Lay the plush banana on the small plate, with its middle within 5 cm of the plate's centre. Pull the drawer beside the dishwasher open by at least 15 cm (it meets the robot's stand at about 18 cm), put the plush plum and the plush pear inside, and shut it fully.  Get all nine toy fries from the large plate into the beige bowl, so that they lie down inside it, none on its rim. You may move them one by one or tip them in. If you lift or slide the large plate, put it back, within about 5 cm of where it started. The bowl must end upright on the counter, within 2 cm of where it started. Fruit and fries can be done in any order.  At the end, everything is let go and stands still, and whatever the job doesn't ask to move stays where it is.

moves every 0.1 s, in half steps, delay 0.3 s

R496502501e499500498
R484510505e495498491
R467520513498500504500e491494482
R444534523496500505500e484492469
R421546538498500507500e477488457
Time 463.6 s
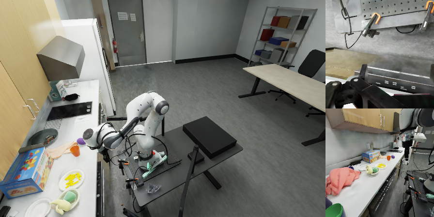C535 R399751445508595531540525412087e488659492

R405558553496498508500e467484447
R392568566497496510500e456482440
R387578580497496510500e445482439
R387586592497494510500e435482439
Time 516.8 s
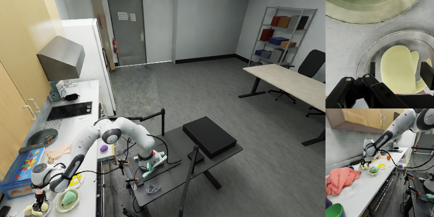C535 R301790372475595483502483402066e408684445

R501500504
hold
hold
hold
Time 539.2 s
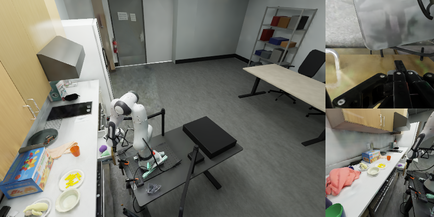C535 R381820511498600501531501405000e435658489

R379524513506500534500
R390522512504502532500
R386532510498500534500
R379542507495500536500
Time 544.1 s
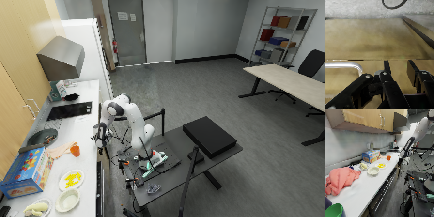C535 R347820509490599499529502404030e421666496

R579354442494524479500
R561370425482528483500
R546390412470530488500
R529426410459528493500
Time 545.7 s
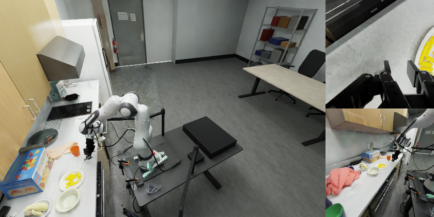C535 R341784463486581443486442420030e441656482

R491500469471508505500
R493500475475508504500
R498498481478506504500
R501498484481506505500
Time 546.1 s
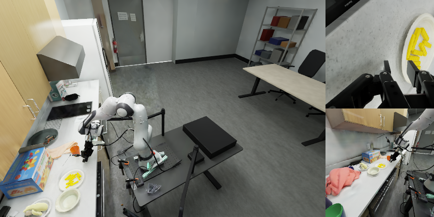C535 R337785456480572433482430431030e435658483

R502498486484504505500
R502498486484504505500
R502498486484504505500
R504496489485504507500
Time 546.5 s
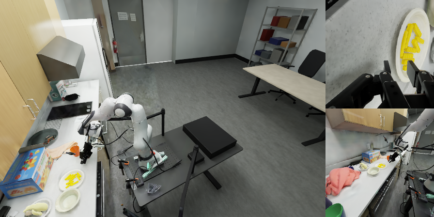C535 R334786453477566428480425437030e432659484

R508496494488502504500
R512494499491502505500
R511494501492502503500
R514492502494500505500
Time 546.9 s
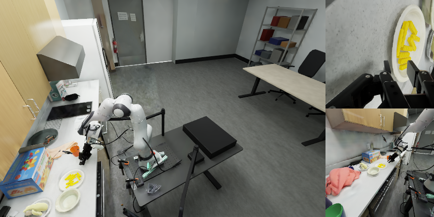C535 R333787450475562425480421441030e430660484

R514492502494500505500
R515494503495500504500
R516498508
R515498509
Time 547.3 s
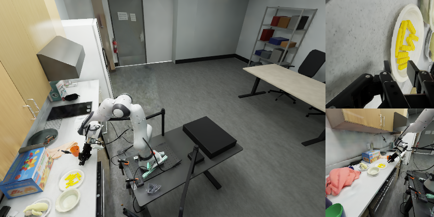C535 R332786450475561425480420443030e429660485

R511496507
R505494504
R503492500
R502492499
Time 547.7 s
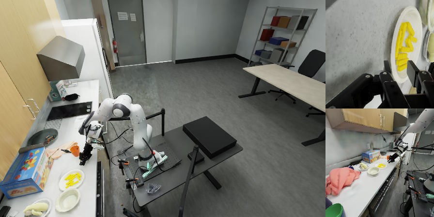C535 R334787450474559423481419444030e429660485

R502494499
hold
hold
hold
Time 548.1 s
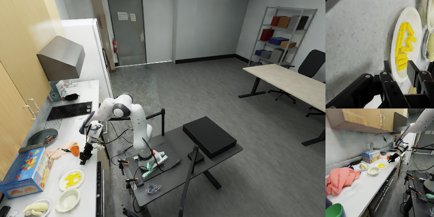C535 R334786451474559423481419444030e430660485

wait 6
R498514501493500501500
R497526502485500504500
R496532501485500504500
R492540503489500506500
R487536500494500505500
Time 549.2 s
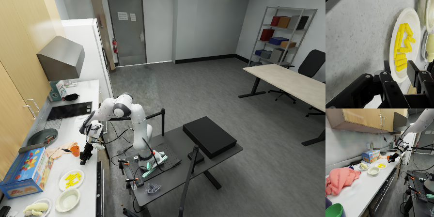C535 R334786450474558423481418445030e430660485

R484528495
R480520490
R478516484
R477516480
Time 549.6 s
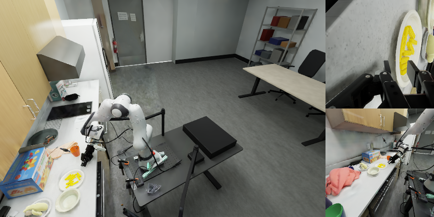C535 R335790449473554420481416449030e426662486

R474516477
R474518472
R472518471
R470520468
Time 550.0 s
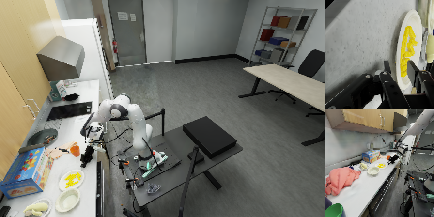C535 R335791447473553420481415451030e425663486

R471520469
R473520478505500504500
R474520482505500504500
R473518485505500504500
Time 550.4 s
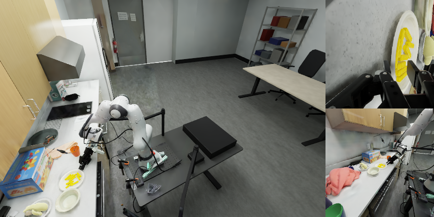C535 R333791442473551419481414452030e423663486

R473518485
R476518486
R476518486
R477518487
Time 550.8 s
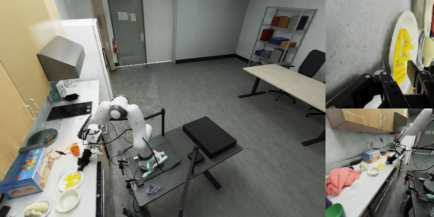C535 R332791439473552419482414452030e422664485

R478518492
R479516496
R480516500504502502470
R481516502504502502470
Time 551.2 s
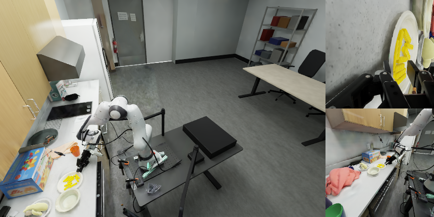C535 R331791437473552419482414452030e422664484

R481518502504502502472
R481518502504502502482
R484516499504500502491
R490512500
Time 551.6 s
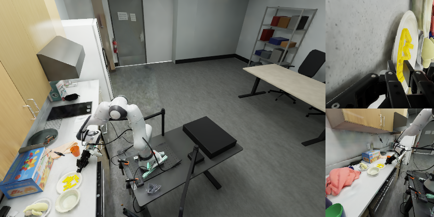C535 R331791436473552419482414451013e421664484

R494510502
R498506501
R501504502
hold
